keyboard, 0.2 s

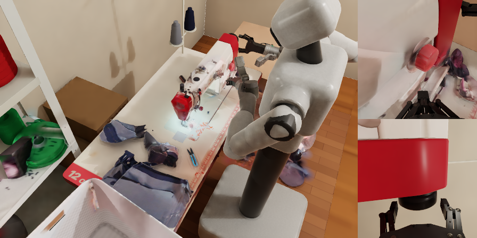R 314 907 1325, -94 -11 32, 9 -99 -6, 72. L 264 1014 1158, -19 48 86, 97 -1 23, 0. Camera 1080, 0 75 66, 100 1 0

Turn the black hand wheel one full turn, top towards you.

R> a1 f1 w1 k1 l1
